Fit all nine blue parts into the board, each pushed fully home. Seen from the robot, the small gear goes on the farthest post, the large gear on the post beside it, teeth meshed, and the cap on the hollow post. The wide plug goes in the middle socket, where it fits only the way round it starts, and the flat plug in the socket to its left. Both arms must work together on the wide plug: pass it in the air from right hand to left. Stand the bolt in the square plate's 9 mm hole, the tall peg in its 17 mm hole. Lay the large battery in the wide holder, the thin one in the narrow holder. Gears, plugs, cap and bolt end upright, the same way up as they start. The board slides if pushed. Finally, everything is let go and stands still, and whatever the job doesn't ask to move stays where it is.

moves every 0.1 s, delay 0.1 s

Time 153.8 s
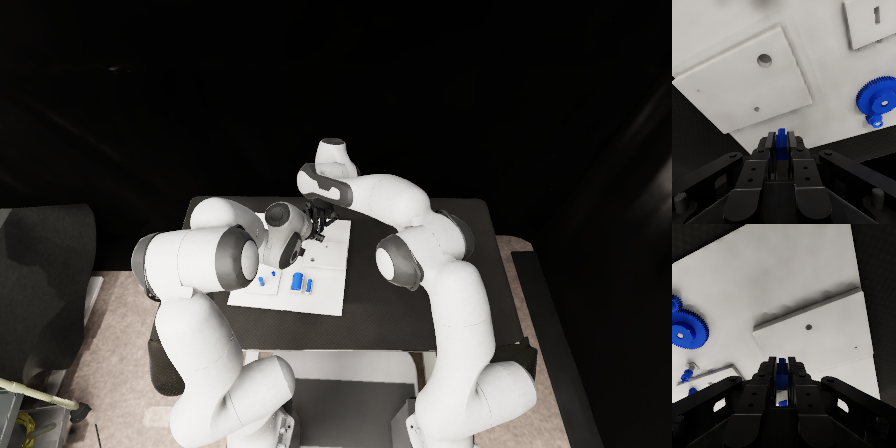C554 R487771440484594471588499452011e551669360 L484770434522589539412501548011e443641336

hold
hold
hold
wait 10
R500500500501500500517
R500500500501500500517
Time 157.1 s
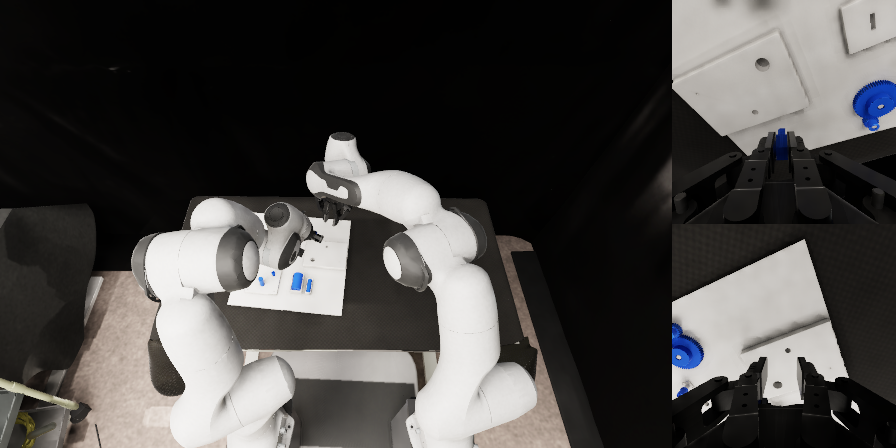C554 R499766445490598482587500451028e555661355 L482770433521590539412500547011e443641335

R548498491510500493500 L461501490496489504490
R538497493508500495500 L468502490496490504490
R532497494507500495500 L465503488495489504490
R528497495506500496500 L464504487495488504490
R525498497506500496500 L462505486495488505490
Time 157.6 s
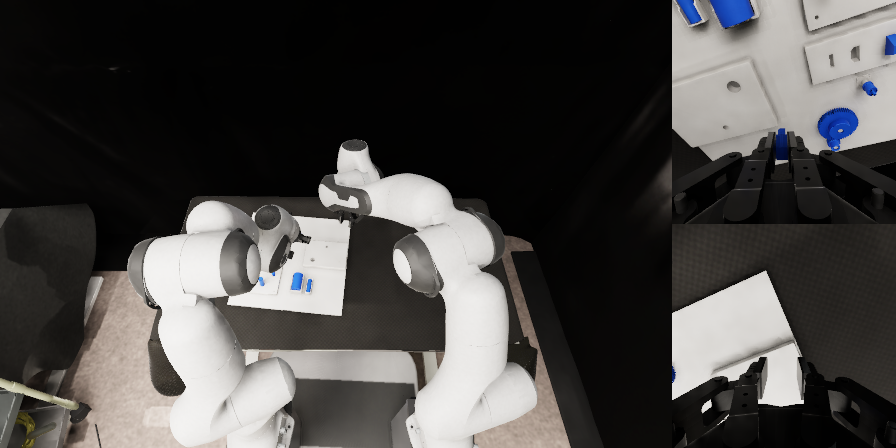C554 R512765444496600493588500452028e558652349 L469771431513591539407498535011e445638332

R523499498506500496500 L458508486495487505490
R522499499505501497500 L457510485495487506490
R518499500504501497500 L465510487495489505490
R513499500503501498500 L469513488496490505490
R509499501 L474514490496491504490
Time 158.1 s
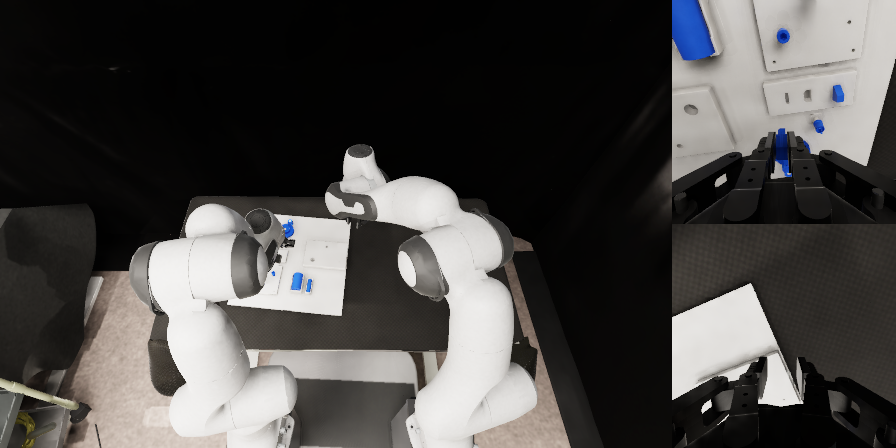C554 R518765443499600498588500453028e560649345 L454773426501593537402494519011e448637329

R507499502 L477515491496492504490e503504507
R506499502 L485513493497495503490
R506499503 L488516495497498502490
R505499502 L491518497497499502490
R504499502 L492521498497500502490
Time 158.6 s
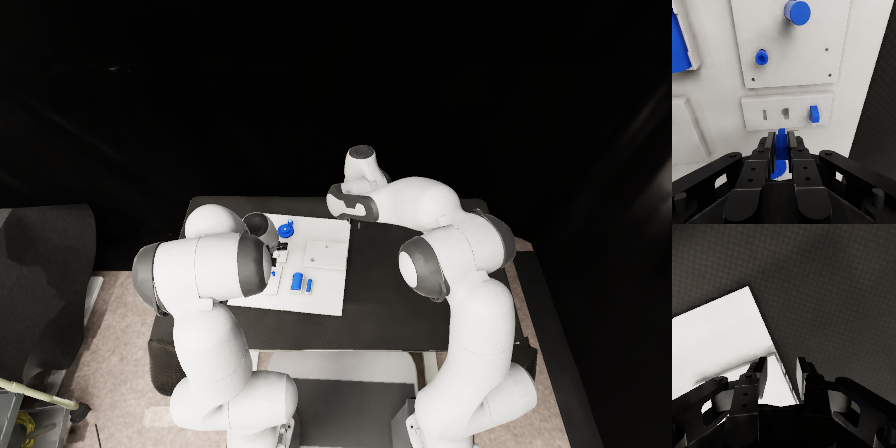C554 R520765443500600500588500453028e560648345 L447775423495593536401492509011e449637329

R502500501 L494522499
L496521501
L497521502
L498521503
L498522504
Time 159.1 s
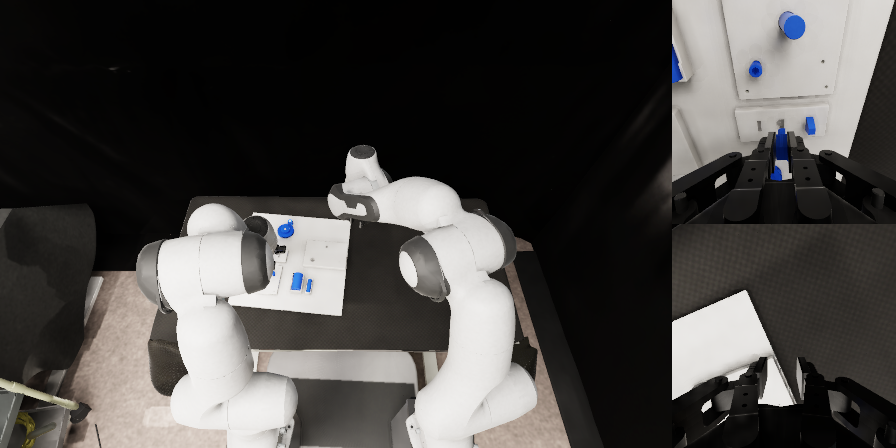C554 R521765443500600500588500452028e560648345 L446778422494594534401491508011e450638331

L498519504
L499517505
L498514506
L498512506
L498512507
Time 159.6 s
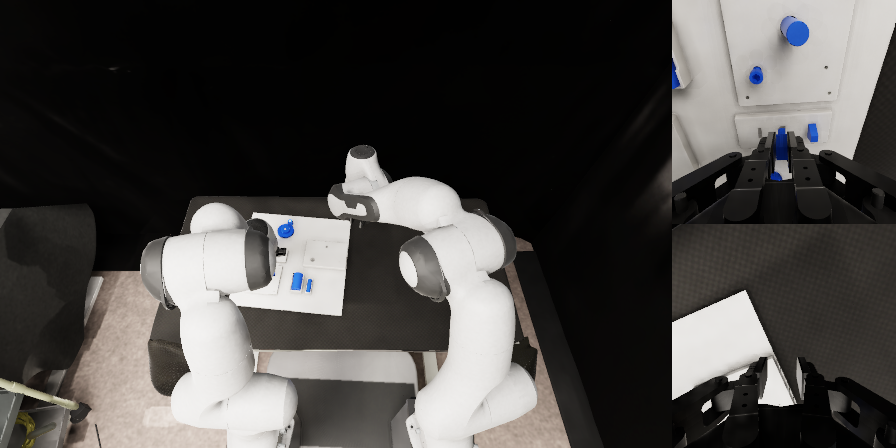C554 R521765443500600500588500452028e560648345 L446781421495594534401491508011e450639333

L498512507
L498511507
L498509506
L499505504
L499501502
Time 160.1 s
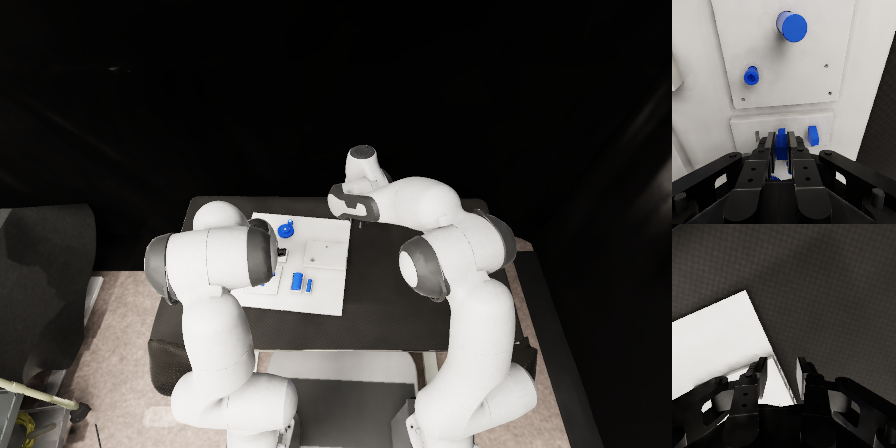C554 R521765443500600500588500452028e560648345 L445784422494594533401490510011e450641336

hold
L500497499
L500497498
L500497498
L500497498
L500497498
L500497498
L500497498
L500497498
L500497497
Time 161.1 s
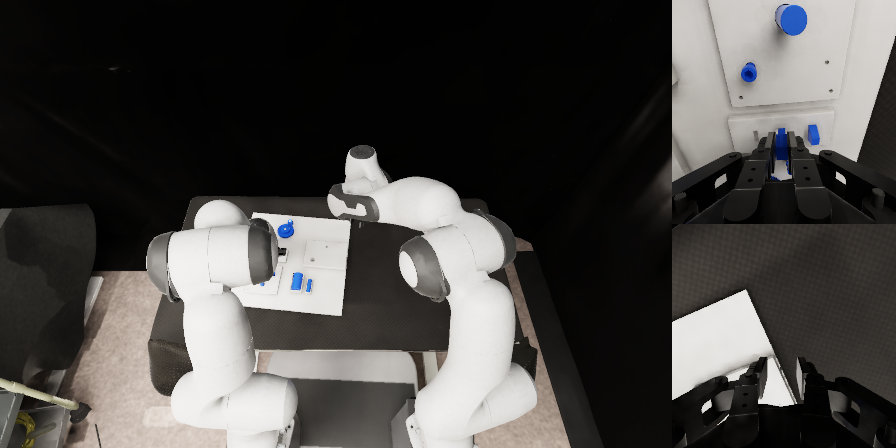C554 R521765443500600500588500452028e560648345 L445784423494594533401490510011e450641337

L500498497
L500500496
L500500496
L500501496
L499500498
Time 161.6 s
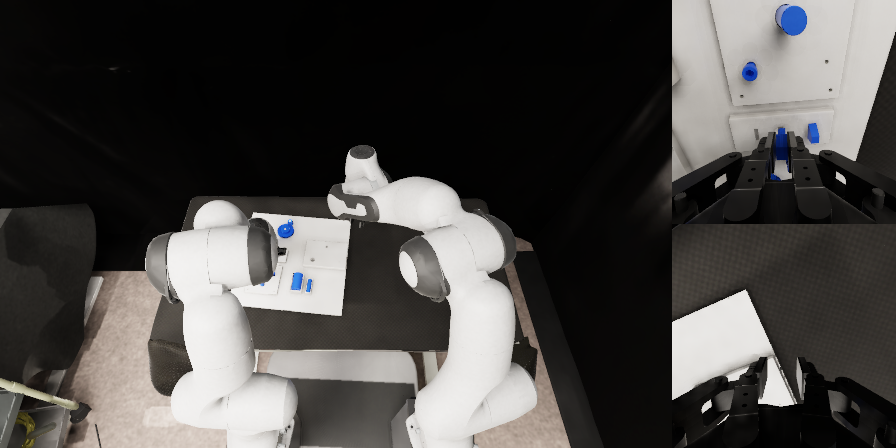C554 R521765443500600500588500452028e560648345 L445783423494594534401490510011e450641336

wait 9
L501502501
L501504501
L501507501
L501510501
L501510501
L501511502
L501511502
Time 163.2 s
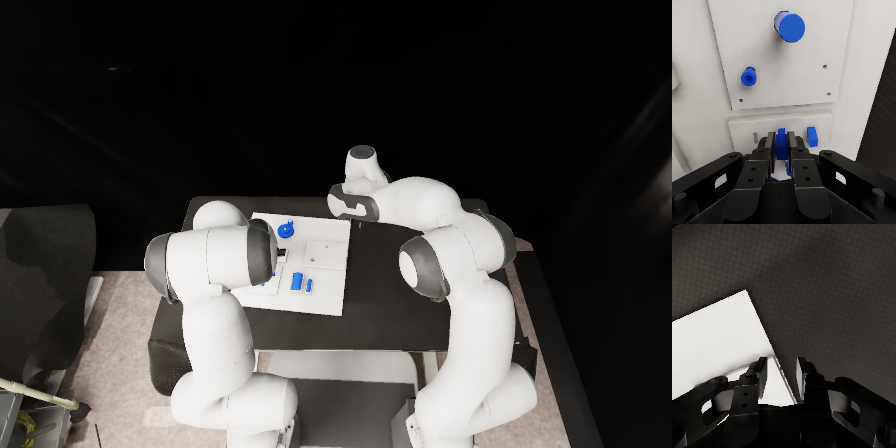C554 R521765443500600500588500452028e560648345 L445784422494594533401490510011e450641336

L502511503
L502510503
L502509504
L502508504
L502508504
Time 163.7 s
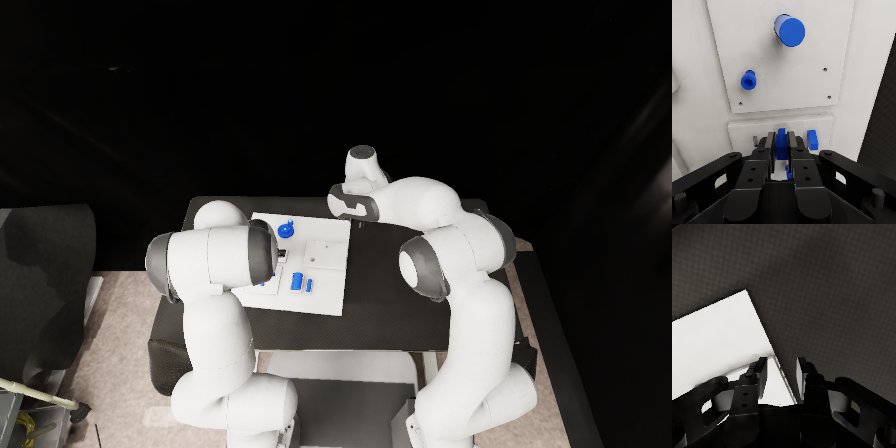C554 R521765443500600500588500452028e560648345 L445784422494594532401490510011e450641337

L503507505
L503506505
L502504506
L502503504
L502503503
